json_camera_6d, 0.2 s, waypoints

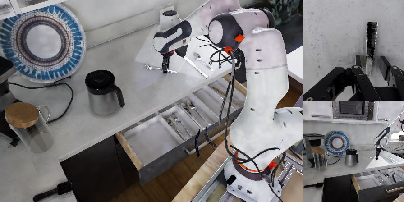R 82 -181 1370, 0 65 76, -25 73 -63, 35. Camera 936, 0 -65 -76
{"arm": {"position": [0.082, -0.181, 1.370], "rotation": [0.969, 0.189, -0.160, -0.247, 0.735, -0.632], "gripper": 0.035}}

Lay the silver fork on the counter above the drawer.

{"arm": {"position": [0.082, -0.181, 1.370], "rotation": [0.971, 0.182, -0.157, -0.240, 0.736, -0.633], "gripper": 0.000}}
